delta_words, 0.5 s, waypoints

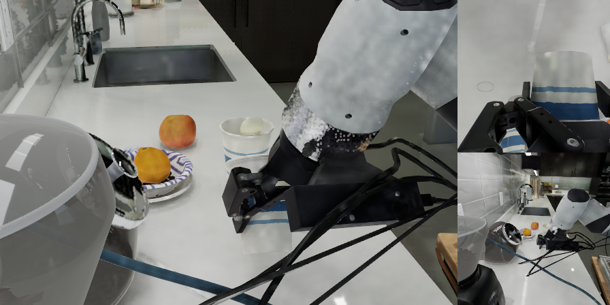R 46 334 531, -27 87 41, -93 -13 -34, 71. Camera 413, 0 41 91, 100 0 0

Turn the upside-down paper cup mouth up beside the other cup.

R left 37 down 10 away 67 tipaway 23 ccw 8 tipleft 6 close 1
